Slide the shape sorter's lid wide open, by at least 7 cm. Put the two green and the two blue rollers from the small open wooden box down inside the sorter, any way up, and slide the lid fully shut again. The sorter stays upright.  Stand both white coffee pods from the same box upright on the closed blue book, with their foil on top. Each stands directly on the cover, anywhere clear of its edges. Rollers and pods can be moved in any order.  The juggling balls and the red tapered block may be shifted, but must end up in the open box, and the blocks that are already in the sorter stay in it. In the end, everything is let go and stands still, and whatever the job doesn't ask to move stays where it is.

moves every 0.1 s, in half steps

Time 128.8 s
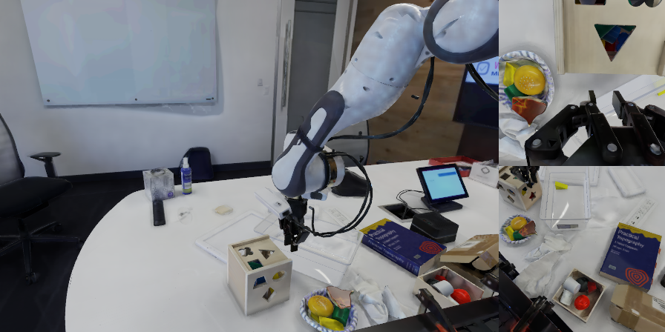C520 R538631430500600498456502590033e585483365

R616464482504500498526
R616472478504502498518
R618478476504502498509
R618486478506504499500
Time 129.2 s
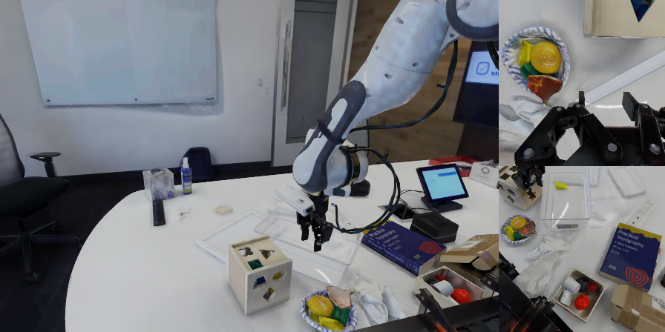C520 R553628428501600498457502590055e591476364

R618490480506504499500
R616492482506504499500
R616492482504504500500
R614492483504504500500
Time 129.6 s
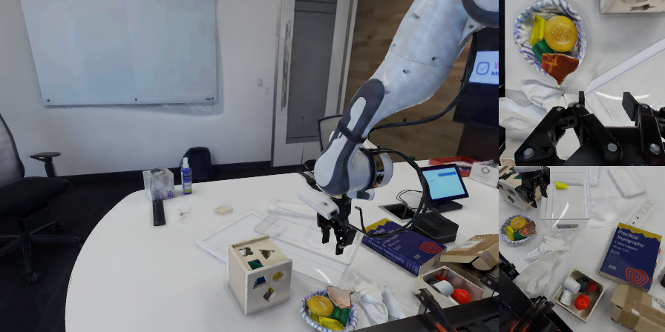C520 R568628425501600498459503591055e596472364

R614492483506504501500
R612492481506504499500
R608492479506504499500
R606492479506504499500
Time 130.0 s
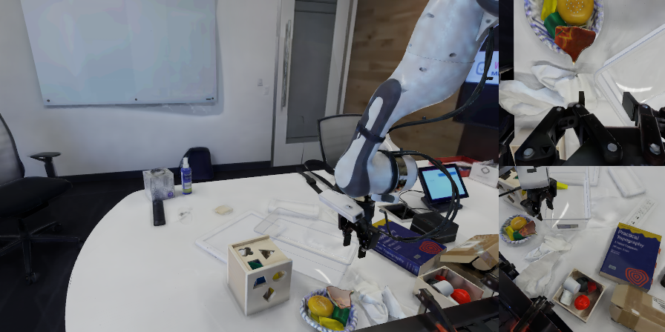C520 R583629423502600498461503592055e602469365

R608492481506504501500
R608490481504504500500
R608490481504504500500
R606490483506504501500
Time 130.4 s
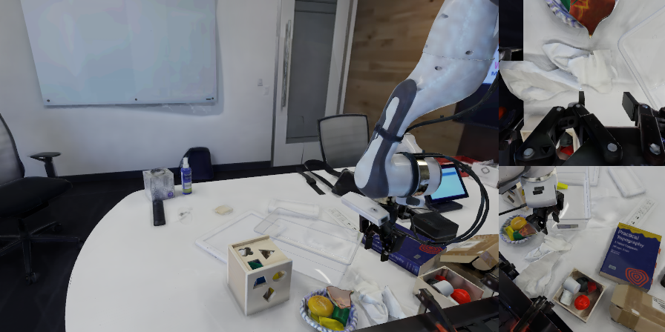C520 R598629421502600498463503593055e608467367

R604492481506504501500
R602494480506504499500
R602494480506504499500
R602496480506504499500
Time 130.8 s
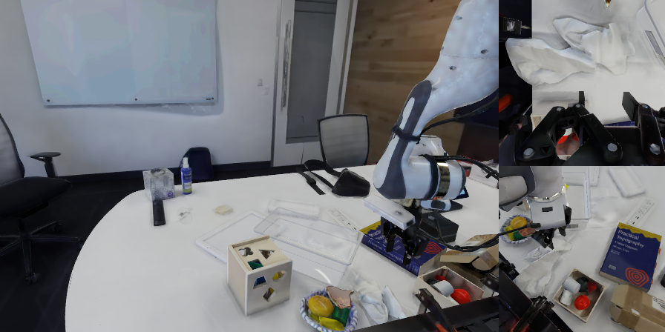C520 R613630418502600498465502594055e614466369

R602498480504504498500
R604500481505504492500
R604500481507502489500
R573498486507500491500
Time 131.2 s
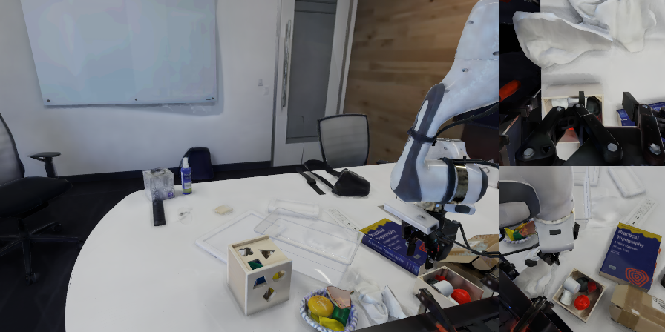C520 R626631416504600499467503594055e619465371

R569500486505500488500
R569502490505500488500
R571504492505498486500
R559506493505498488500
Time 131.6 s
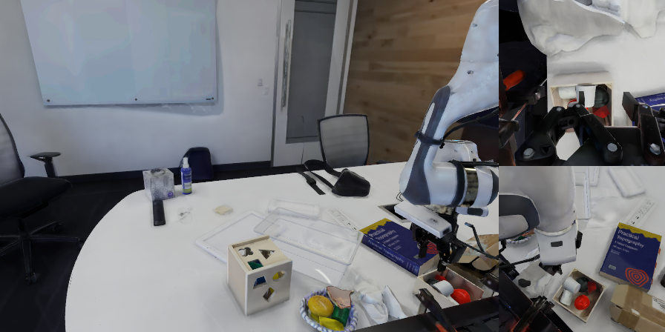C520 R633631414507600499468503595055e620466372

R555508495505498488500
R552508496505498488500
R552508496503498490500
R550508496503498490500
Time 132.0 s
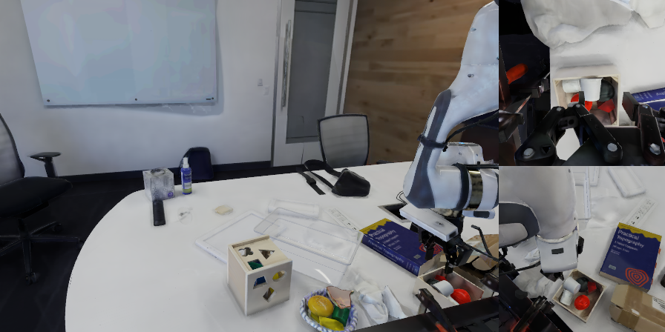C520 R638632413509600499469503595055e620466373

R548506498503498490500
R546506498505496490500
R544506498505496490500
R543506496503496490500
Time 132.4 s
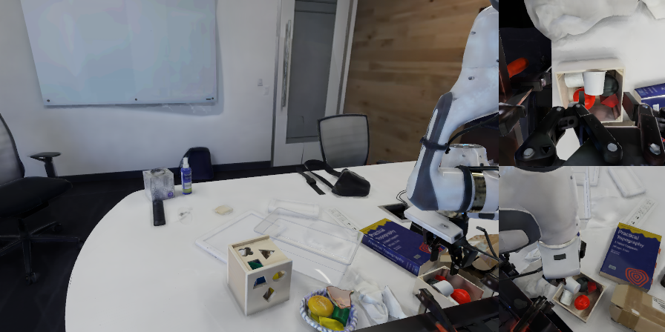C520 R641632413511599500469504595055e621467374

R536506497503498492500
R530504499503498492500
R526502500505496492500
R524502502504496494500
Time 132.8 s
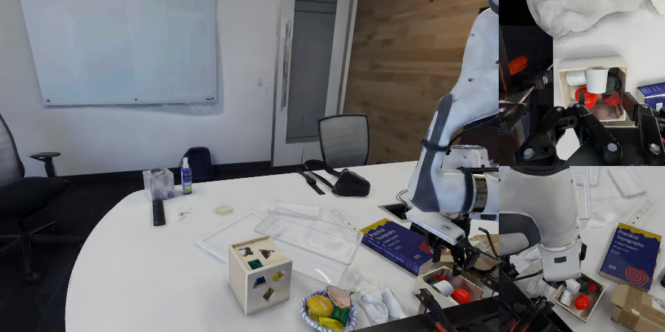C520 R642633412512599500469504595055e621468375

R524500502504496494500
R522502500502498494500
R518502498
R512502499
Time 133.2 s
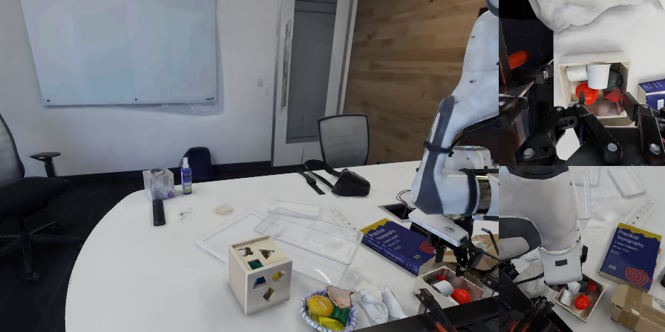C520 R645633412514599501468504595055e621468376

R506500501
hold
hold
R496498500
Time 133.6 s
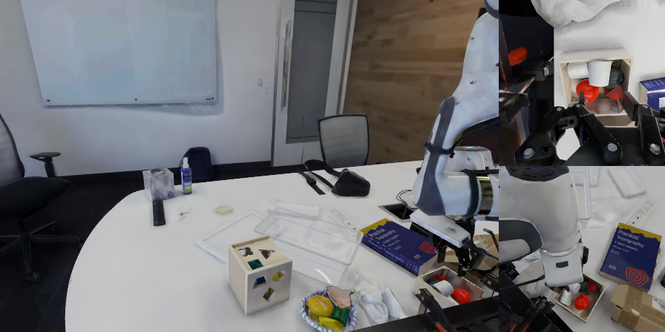C520 R646633413515599501468504595055e621468376

R494498499
R496500500
hold
hold
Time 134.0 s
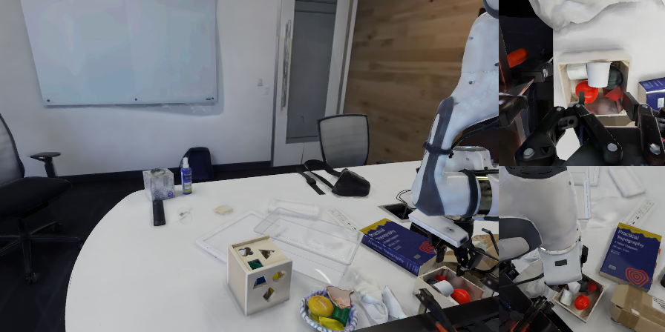C520 R645633413515599501468503595055e620469376

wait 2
R504526500499500492500
R506552502497500486500
R506552504497500486500
R507556511499500488500
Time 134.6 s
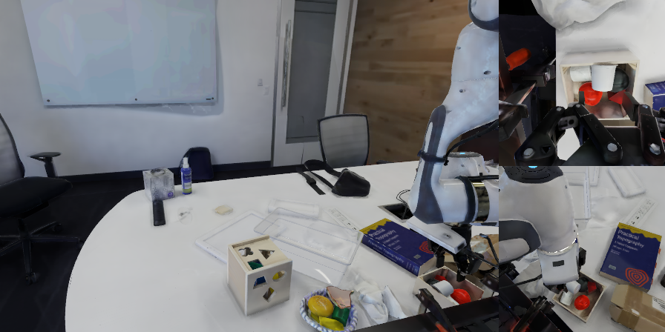C520 R646637411519598500468506595055e616472379

R511554513501500492500
R511552515
R509552513
R505542512
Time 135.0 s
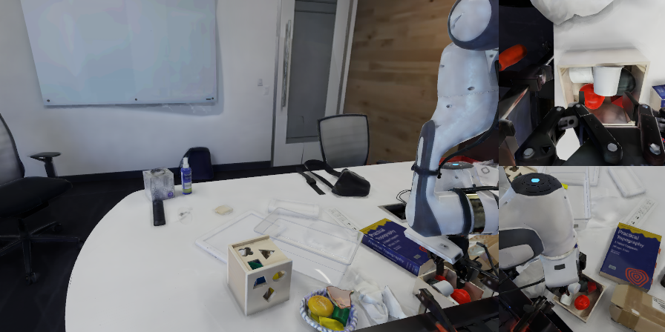C520 R647643411522597500468507594055e614478385

R501538512
R497536512
R493534511
R493528511
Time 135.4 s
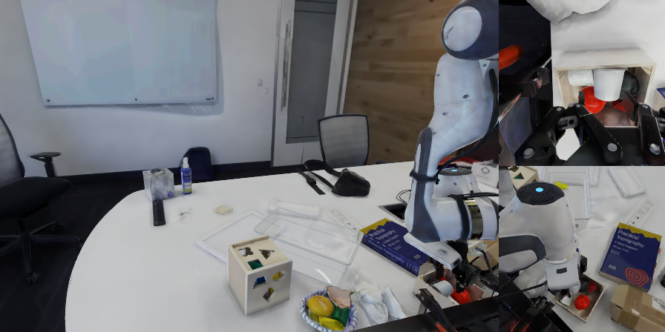C520 R648647412523597500468507594055e614482388

R493526509
R493526509
R493528509
R493528509
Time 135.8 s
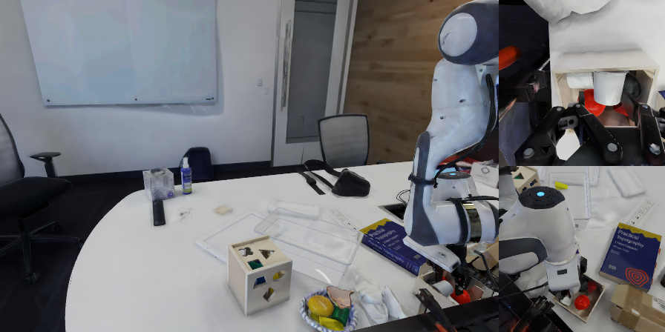C520 R648649412523597500468507594055e615484390

R493524509
R493520509
R493516509
R491512509
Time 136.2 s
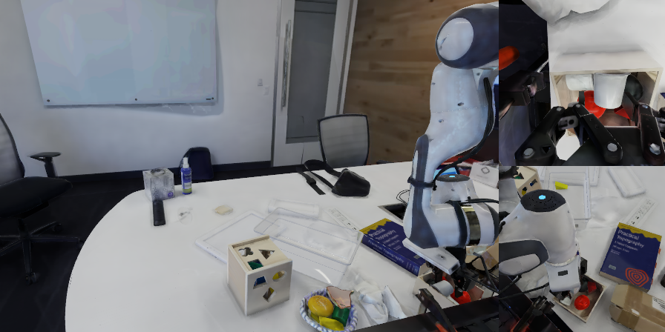C520 R648650412523597500468508594055e615486391

R491510509
R491510507
R496508506
R498506504
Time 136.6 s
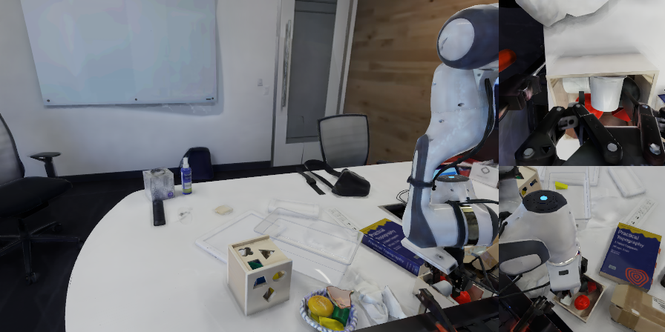C520 R647651413522598500469507595055e616486392

R500504502
hold
hold
hold
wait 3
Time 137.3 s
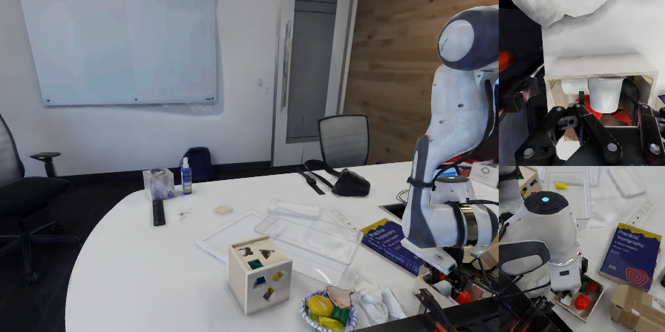C520 R647652413521598500469506595055e617487393

R502498500500498500460
R500498500500498500460
R500498500500500500460
R500498498500500500460
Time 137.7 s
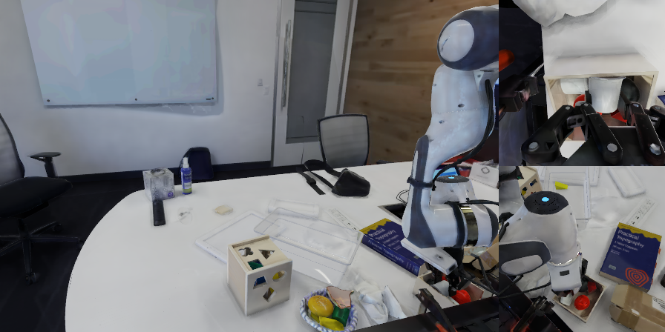C520 R647652413521598500468506595039e617487393

R500498498500500500461
R500498498500500500462
R500498498500500500462
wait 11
R498480500
R496460502
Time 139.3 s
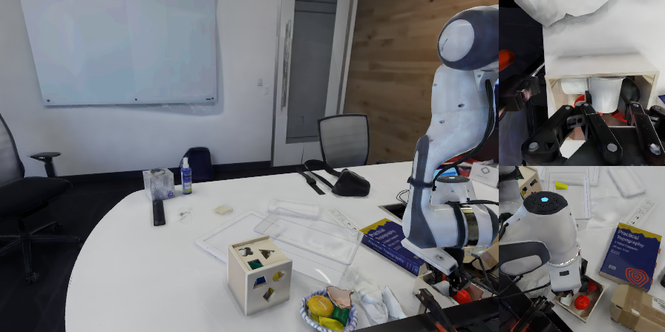C520 R647651413521598501468506594039e616486392

R494432503
R492408503
R483406517497506512490
R471412530498510524490
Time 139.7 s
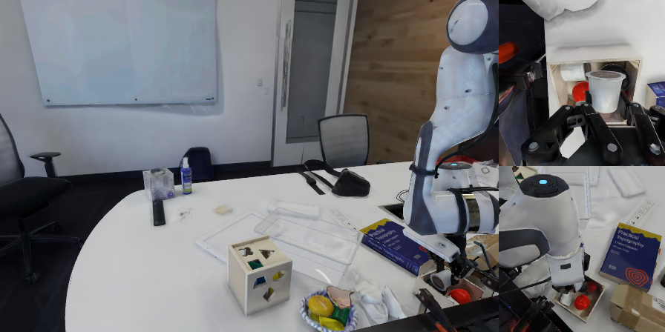C520 R647642415521598501468505595039e617478385

R470426550499514538490
R478438566498516546490
R483446581500518550490
R484452595500520552490
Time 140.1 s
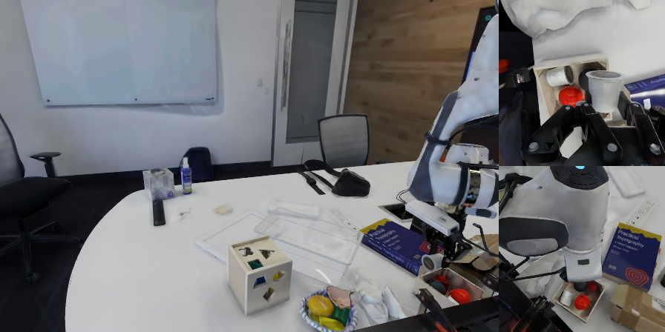C520 R643634423500600500475500597039e632469380

R479462601500520552490
R469472602500518552490
R461484603500518552490
R459492605500518552490
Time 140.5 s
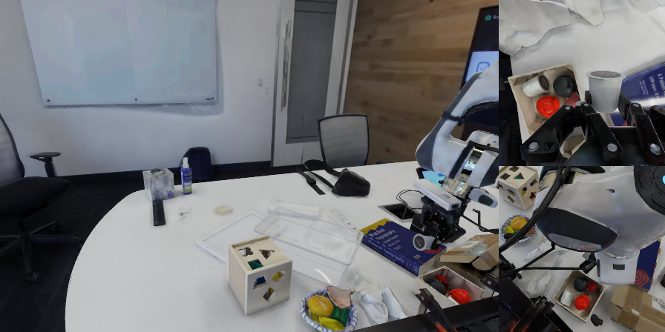C520 R641628437476597502484494599039e646468378

R459504607500518552490
R461516609500518552490
R463522611500518552490
R465524611499518554490
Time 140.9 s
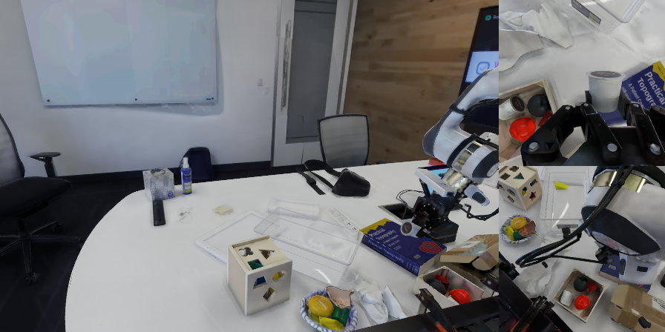C520 R637627450454589505494491599039e655473382

R464524613499520554490
R466524616499520554490
R466522618501520554490
R466522618501520554490
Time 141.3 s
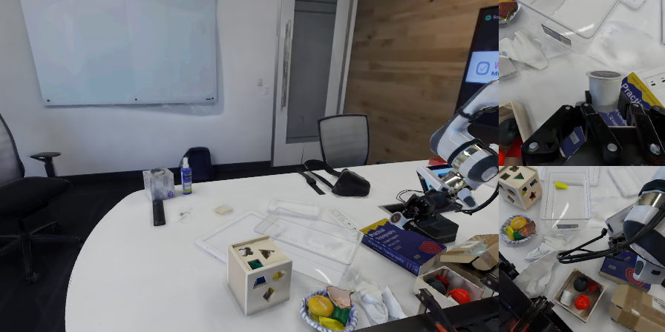C520 R634628463435575510505490599039e664483388

R466528618501520556490
R468534616501520558490
R473546604501520554490
R478554591500518548490
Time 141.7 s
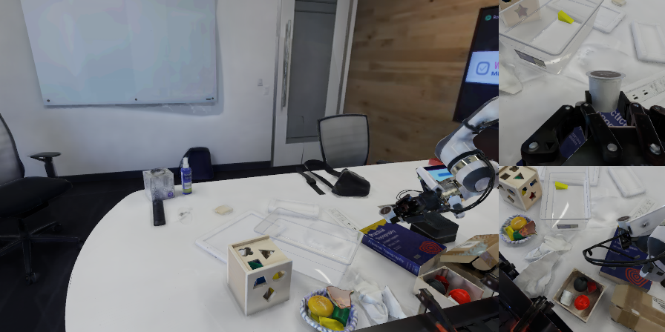C520 R630630476420558517515492599039e672497394

R481554577500516542490
R485542557499510530490
R488536549500510526490
R489530541500508522490
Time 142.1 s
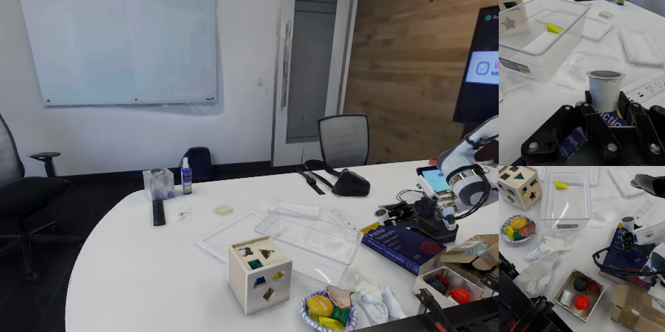C520 R629636482414547521521494598039e676510397

R489526537500508520490
R489526531498508520490
R492524527498506518490
R492524525498506518490
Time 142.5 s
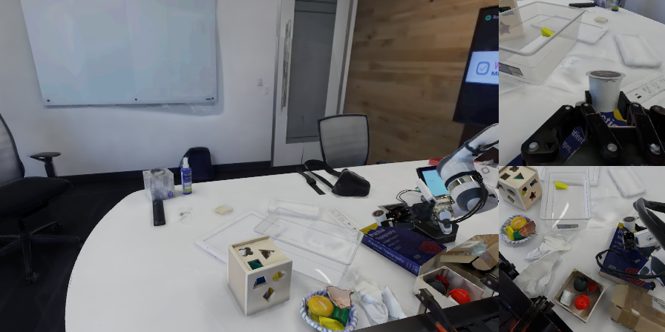C520 R628639485412542523523495597039e677516398

R492524525498506518490
R492524525498508518490
R494520522497506514490
R495514516497506512490
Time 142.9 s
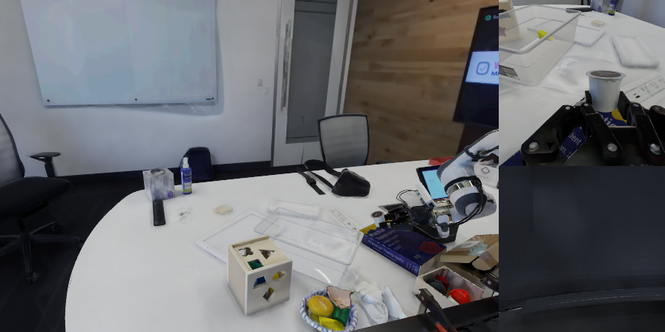C520 R628641487411538524524495597039e678521399

R495510514497504510490
R493506511497504510490
R493504509497502508490
R493506507497502508490
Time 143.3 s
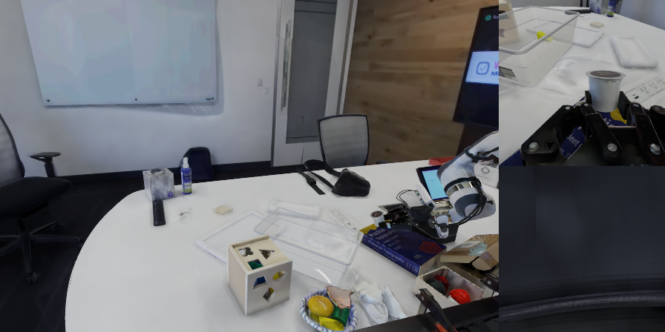C520 R627641488410537525525495597039e678522399

R495508508495502508490
R498508506496502506490
R500506504
hold
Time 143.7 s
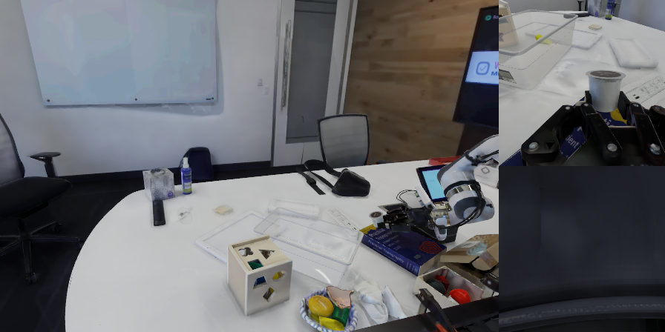C520 R627643488410535525526497597039e678525399

hold
hold
hold
R498498496
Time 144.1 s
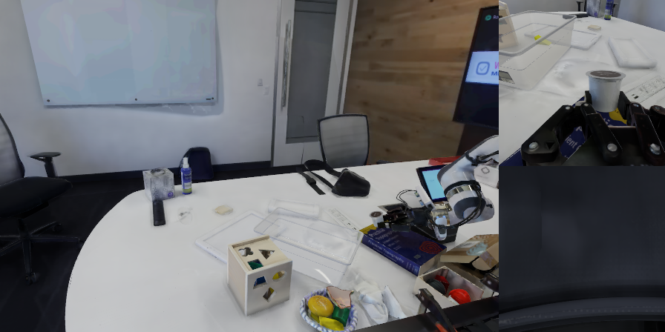C520 R627643489410534525526498596039e678525399

R498498496
R498498496
R498498496
R498498496
R498498496
R496510496498500498490
R496520496
R499528494494502498490
R501534494494502498490
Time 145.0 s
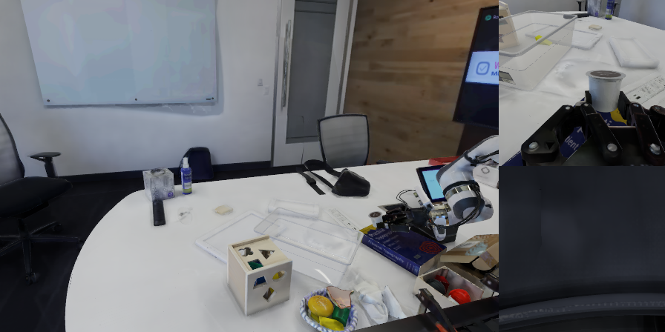C520 R626643488409535525526499597039e678525400

R500538496494502498490
R502534500
R504534504
R505536506
